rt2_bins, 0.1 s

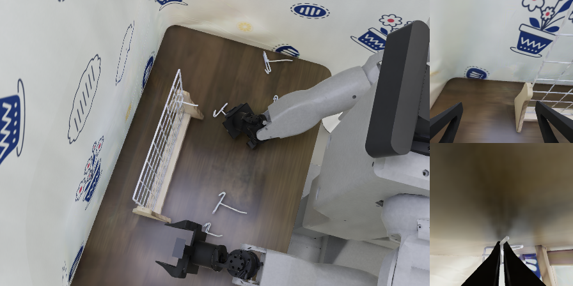R 404 -189 14, 53 -30 -79, 53 85 4, 4. L 445 260 278, 92 3 -38, 4 -100 2, 89. Camera 311 264 1431, 7 -24 -97, -96 -28 0

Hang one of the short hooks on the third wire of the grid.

0 128 128 132 128 128 128 255 128 128 128 128 128 128 3
